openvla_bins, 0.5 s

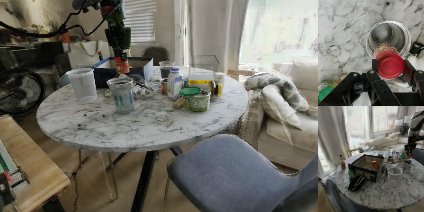R -133 -172 548, 6 89 45, -63 -31 71, 43. Camera 289, -5 -90 -44

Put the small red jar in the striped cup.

124 128 130 128 131 130 10
